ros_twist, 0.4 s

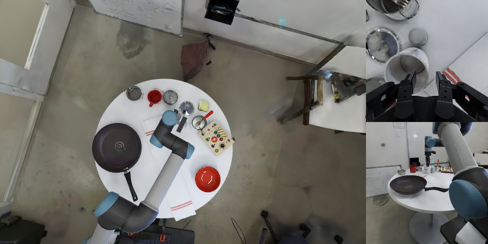R 833 -54 114, 0 1 -100, -99 17 0, 34. Camera 777 -140 1508, 5 1 -100, 28 -96 0

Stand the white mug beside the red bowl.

twist: {linear: {x: -0.001, y: 0.001, z: -0.026}, angular: {x: 0.00, y: 0.00, z: 0.00}}
gripper: {position: 0.000}
